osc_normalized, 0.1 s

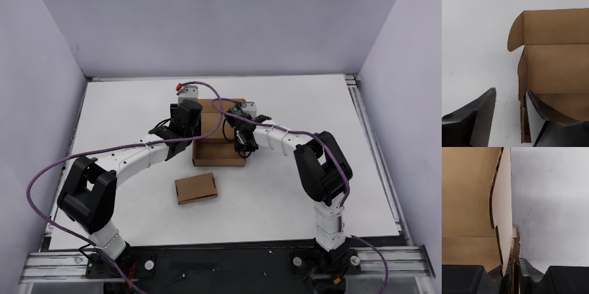R 387 -82 41, 50 -2 -86, -3 -100 1, 6. L 422 109 150, 85 1 -52, -2 -100 -5, 37. Camera -176 -4 969, 52 0 -85, -2 -100 -1

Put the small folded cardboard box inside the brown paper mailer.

[0.000, 0.000, 0.000, 0.000, 0.000, 0.000, 1.00, -0.021, 0.054, 0.007, -0.016, 0.019, -0.039, -0.07]
